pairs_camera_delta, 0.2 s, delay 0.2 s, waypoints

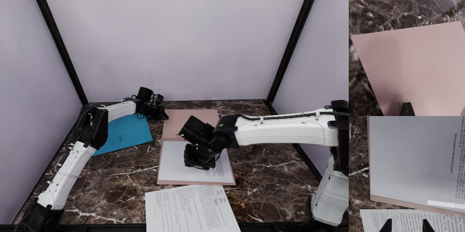R 63 176 655, -27 53 80, 96 24 16, 35. L -43 9 989, 70 27 66, 72 -20 -67, 0. Camera 657, -2 -77 -64

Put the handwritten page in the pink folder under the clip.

R: position x=+60 y=+37 z=-47 rotation rx=+6.6 ry=+1.6 rz=-9.4 grip=+1 | L: position x=-1 y=-26 z=-47 rotation rx=-3.8 ry=-2.0 rz=+0.6 grip=+3
